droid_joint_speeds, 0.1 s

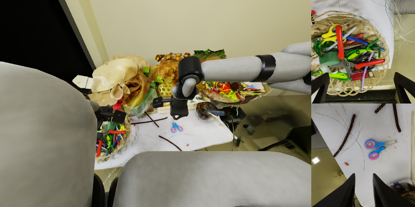R joints -75 37 -75 -128 53 82 -16, 349 -34 191, 5 0 -100, 99 -9 5, 24. L joints -61 111 -76 -149 -4 26 -60, 281 282 190, -1 0 -100, -100 3 1, 89. Torso joints 538. Base. Camera 63 61 574, 69 0 -72, 0 -100 0

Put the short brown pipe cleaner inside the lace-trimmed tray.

[0.00, 0.00, 0.00, 0.00, 0.00, 0.00, 0.00, 0.74, 0.00, 0.00, 0.00, 0.00, 0.00, 0.00, 0.00, 0.01, 0.000, 0.051, -0.001, 0.00]
